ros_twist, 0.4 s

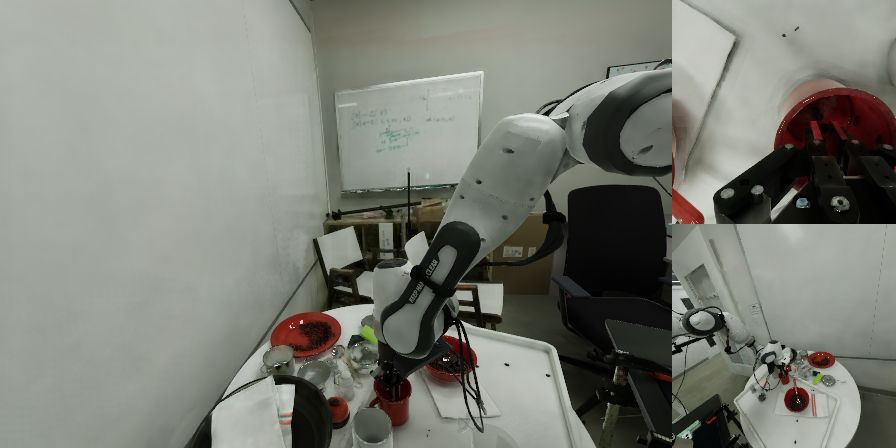R 618 62 65, 1 1 -100, 44 90 2, 8. Camera 394 566 632, 56 -79 -24, -82 -56 -8

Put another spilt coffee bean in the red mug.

twist: {linear: {x: -0.001, y: 0.001, z: -0.017}, angular: {x: 0.01, y: 0.00, z: 0.00}}
gripper: {position: 0.000}
